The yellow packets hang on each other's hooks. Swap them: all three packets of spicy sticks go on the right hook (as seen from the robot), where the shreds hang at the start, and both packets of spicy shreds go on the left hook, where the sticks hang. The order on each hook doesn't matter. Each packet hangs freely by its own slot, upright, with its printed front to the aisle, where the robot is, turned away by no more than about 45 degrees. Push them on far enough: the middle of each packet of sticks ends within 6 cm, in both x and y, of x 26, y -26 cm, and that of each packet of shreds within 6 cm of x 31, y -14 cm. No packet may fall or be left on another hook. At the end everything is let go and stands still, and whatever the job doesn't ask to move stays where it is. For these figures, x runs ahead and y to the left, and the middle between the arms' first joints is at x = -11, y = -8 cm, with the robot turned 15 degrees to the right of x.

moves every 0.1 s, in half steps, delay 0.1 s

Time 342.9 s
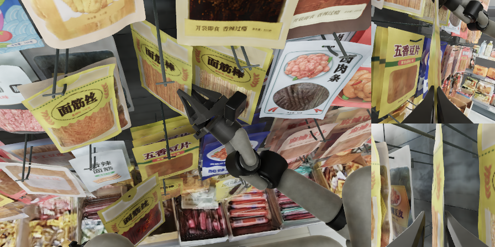C561 R502638345428465559562506579021e605658267 L465699286571475566563480425003e430639221

R494498497493488509490
R500500502495494505490
R503500505497498504500
R503502505498500502491
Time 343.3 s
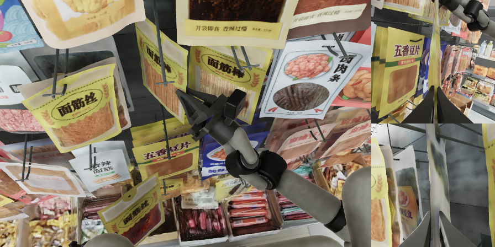C561 R501637344426464556557511582007e605659266 L465699286571475566563480425003e430639221

R504500503500500502494
R503502505
R503500505
R504500503
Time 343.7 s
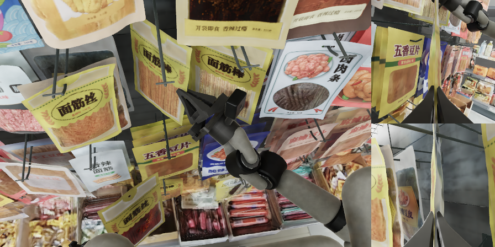C561 R501638344426464556556512582003e605659266 L465699286571475566563480425003e430639221

hold
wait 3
R510492489496500489497
R520484477493500481497
R520484461492488485497
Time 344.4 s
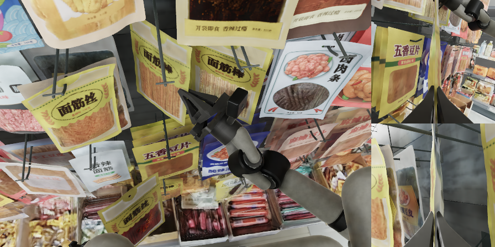C561 R502636343424467556556511582003e608656267 L465699286571475566563480425003e430639221

R520492452489478492497
R516500448488472496497e572386542
R515494444490470498497
R514492448488472500497
